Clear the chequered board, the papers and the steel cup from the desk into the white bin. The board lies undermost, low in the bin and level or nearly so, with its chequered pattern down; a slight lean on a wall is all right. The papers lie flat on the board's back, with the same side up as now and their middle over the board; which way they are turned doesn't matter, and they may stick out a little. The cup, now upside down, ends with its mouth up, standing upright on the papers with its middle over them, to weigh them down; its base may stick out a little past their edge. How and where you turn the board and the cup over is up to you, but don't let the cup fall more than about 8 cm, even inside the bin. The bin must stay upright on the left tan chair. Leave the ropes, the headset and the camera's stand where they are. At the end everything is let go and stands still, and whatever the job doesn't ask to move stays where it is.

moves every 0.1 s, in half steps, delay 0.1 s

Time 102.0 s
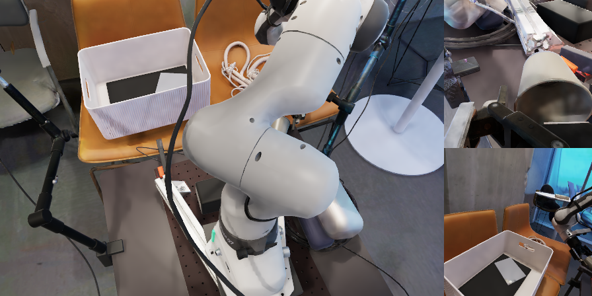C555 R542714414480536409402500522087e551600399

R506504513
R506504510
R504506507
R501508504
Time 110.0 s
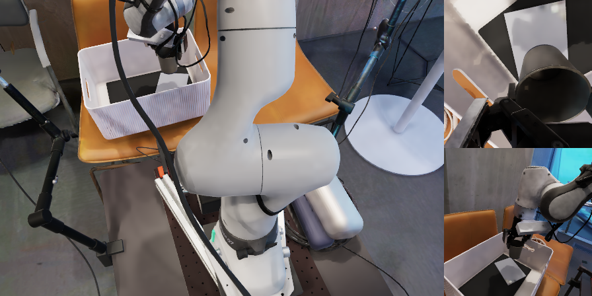C555 R459701482504599512403501526071e506569391

R489530517512494495490
R487530516512496495490
R486530514510496497490
R488524513507494496490
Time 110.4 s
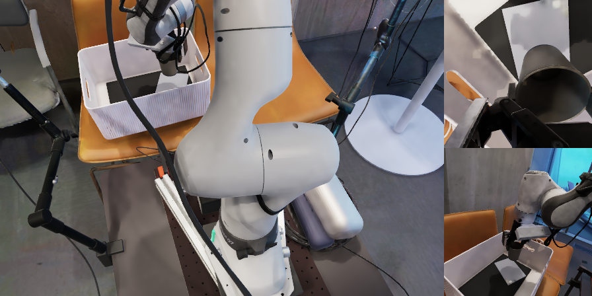C555 R459704482505599516404501526071e504570391

R488518513505494496490
R490514513505494496490
R489512515505494496490
R489510515505494496490
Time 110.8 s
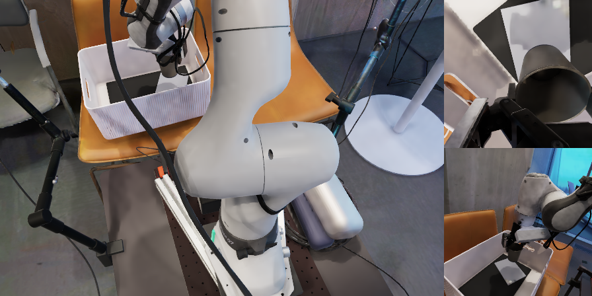C555 R459705482506598517404501526071e503570392

R488510513505494496490
R488510513503496497490
R490508513
R495506512
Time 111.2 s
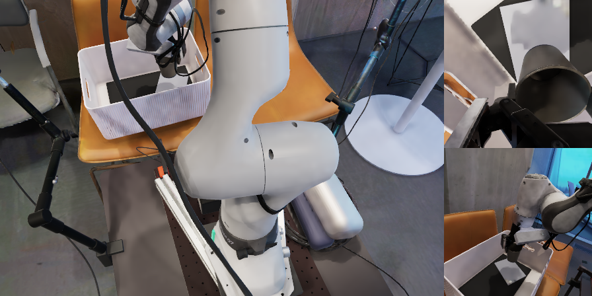C555 R458706483507598519403502524071e502571392

R499504508
R501502504
hold
hold
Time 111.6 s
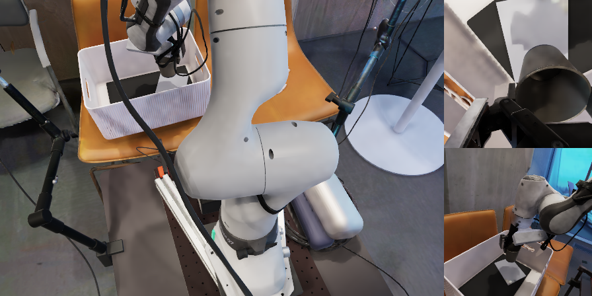C555 R457707484507598519403502524071e502573393

R502496496
R502496496
R502498496
R502496496
R502498496
R502498496
R502498496
R502524496
R502548496
R502550496
R499560498
R495558504
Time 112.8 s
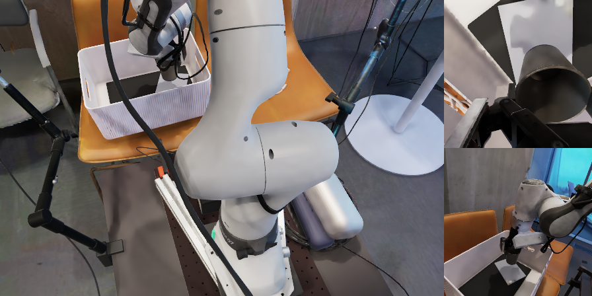C555 R458712483508598518403503524071e501575394

R495554510
R493548514
R493536514
R493530514
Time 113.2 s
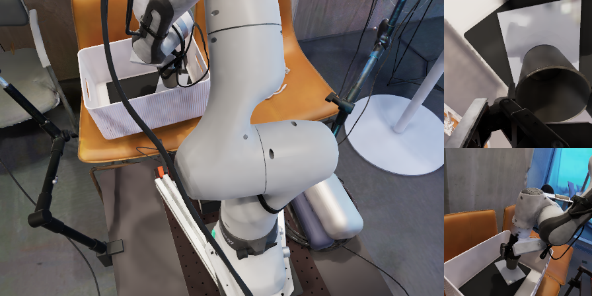C555 R458718482507598518403503524071e500578396

R493526514
R493526514
R495524512
R495526512
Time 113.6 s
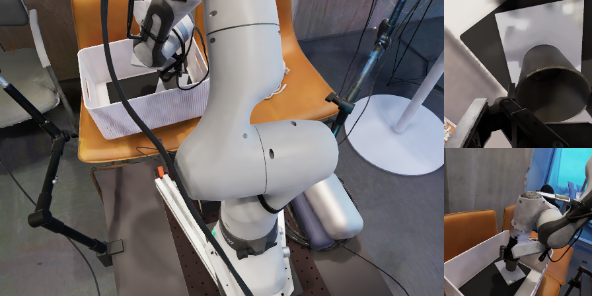C555 R458721482507598518403503524071e500580397

R495528512
R495526512
R493520511
R493514511
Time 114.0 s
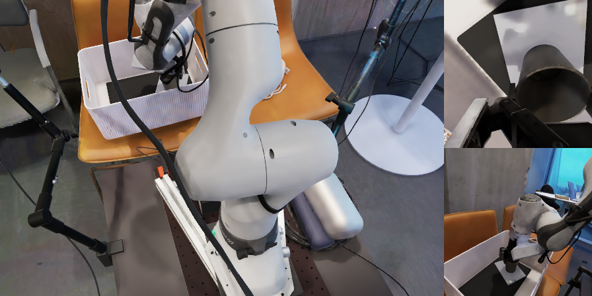C555 R458723483507598518403503524071e499582398

R493510511
R496508511
R496508511
R496510508
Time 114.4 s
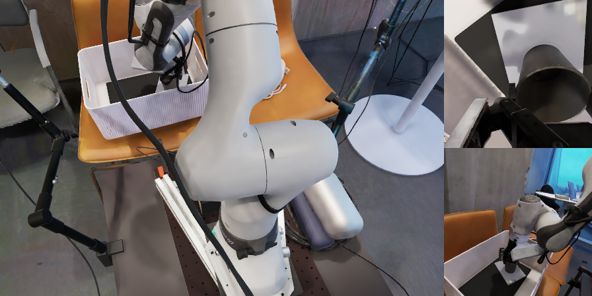C555 R458724483507598518403503524071e499582398

R497508505
R497506503
R498506501
R498506501
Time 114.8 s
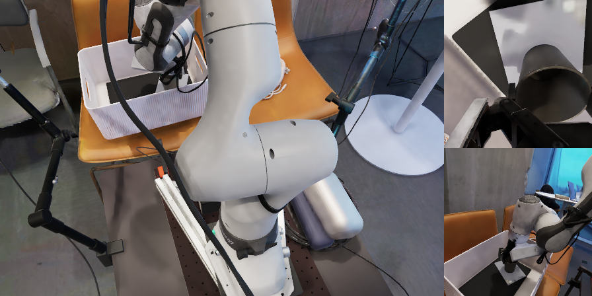C555 R457724484507598519403503524071e499583398

R498506501
R498506501
R498506501
R498506501
R498506501
R500506500
R500506500
R499506498
R499506498501500502517
R499506498501500502517
R499506498501500502517
R500504497500500500510
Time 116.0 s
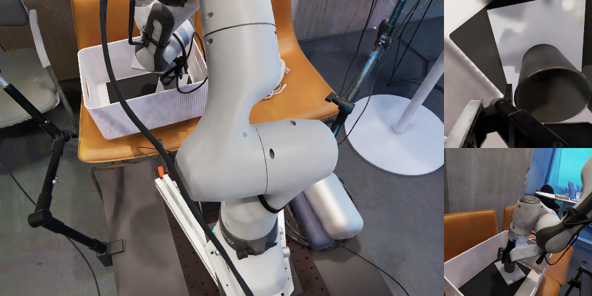C555 R457725484507598520403502524082e498583399

R502494499
R503488500
R503486500
R503488497
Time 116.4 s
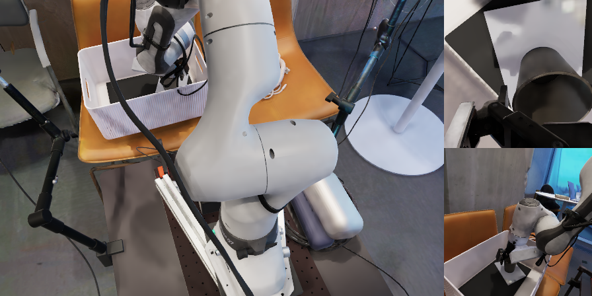C555 R457726484506598520403501524087e498585399

R506490495
R506490495
R505492493
R506476492
